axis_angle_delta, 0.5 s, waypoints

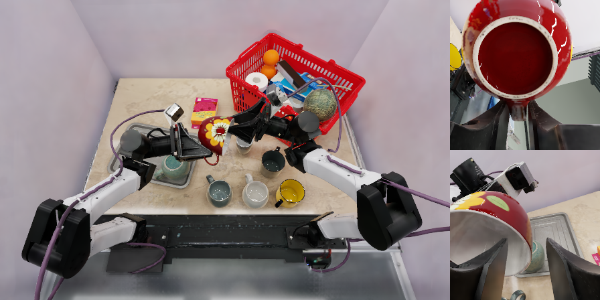R 276 -11 316, 22 96 19, 96 -17 -24, 46. L 190 60 301, 11 -99 12, -26 9 96, 20. Camera -108 11 855, 48 0 -88, 0 -100 0

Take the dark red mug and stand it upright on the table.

right position: 0.4 0.6 -0.4; rotation: -0.53 -0.57 -0.63 0.5; gripper: 4.6
left position: 0.0 0.0 0.0; rotation: 0.33 0.94 -0.01 0.1; gripper: 0.0
